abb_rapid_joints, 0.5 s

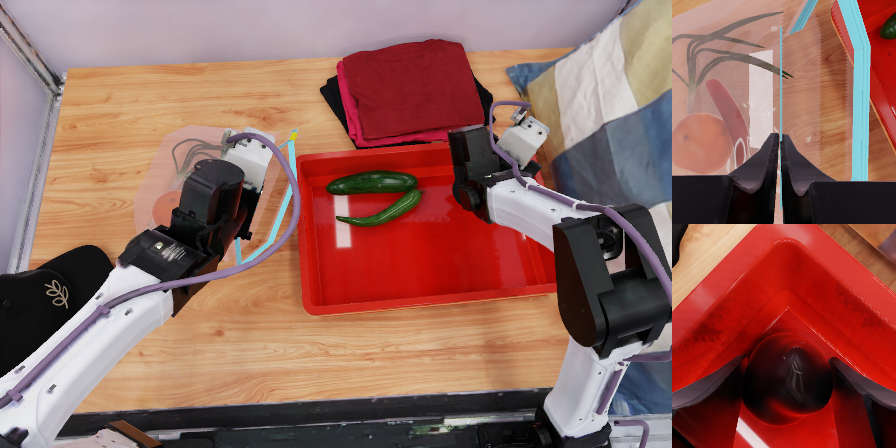R joints 13 115 67 -6 44 43, 456 -307 28, 56 -59 -58, -72 -70 1, 58. L joints -30 82 58 -15 -15 4, 368 147 166, 79 -15 -59, -34 -92 -21, 2. Camera 11 17 866, 40 -2 -92, -5 -100 0
T_ROB_R: MoveAbsJ [12.6,115.2,67.1,-6.2,44.0,43.4], vmax, fine, tool0;
T_ROB_R: g_MoveTo 58.3;
T_ROB_L: MoveAbsJ [-30.0,81.6,58.4,-14.6,-15.0,3.9], vmax, fine, tool0;
T_ROB_L: g_MoveTo 1.5;

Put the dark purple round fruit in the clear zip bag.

T_ROB_R: MoveAbsJ [14.9,109.5,73.3,-20.4,45.3,46.0], vmax, fine, tool0;
T_ROB_R: g_MoveTo 17.1;
T_ROB_L: g_MoveTo 0.0;
